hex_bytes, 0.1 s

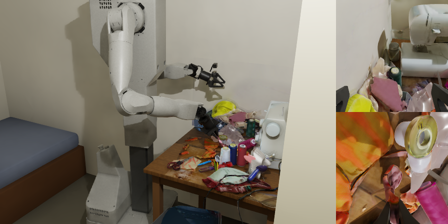R 281 807 1796, 53 82 20, 76 -57 33, 9. L 342 565 2064, 90 35 -26, -28 2 -96, 90. Base. Camera 894, 0 34 94, 100 0 0

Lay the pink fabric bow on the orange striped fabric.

88D7627F778B7C0859FFF800800800800800800018800800800
